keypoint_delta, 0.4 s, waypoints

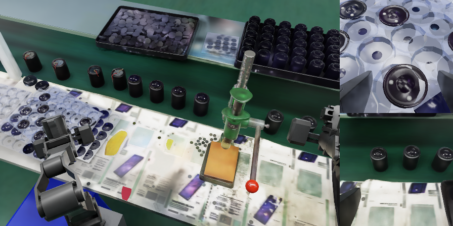R 403 607 436, 24 64 73, 95 0 -31, 86. L -371 825 578, -30 63 71, 92 0 39, 61. Camera 891, 0 77 64, 100 0 0

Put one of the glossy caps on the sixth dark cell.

L498509503506501500497501497
